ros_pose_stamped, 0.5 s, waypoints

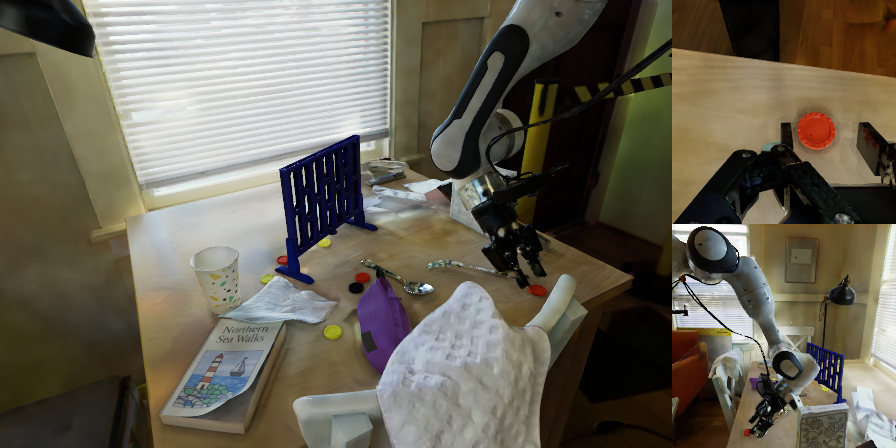R 370 23 25, -68 12 -72, 17 99 1, 53. Camera 174 731 510, 63 -61 -47, -72 -70 -6
pose: {position: {x: 0.3703, y: 0.0230, z: 0.0254}, orientation: {x: -0.077, y: -0.925, z: -0.035, w: 0.370}}
gripper: {position: 0.0531}

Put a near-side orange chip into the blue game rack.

pose: {position: {x: 0.3563, y: 0.0216, z: 0.0122}, orientation: {x: -0.078, y: -0.921, z: -0.033, w: 0.379}}
gripper: {position: 0.0535}
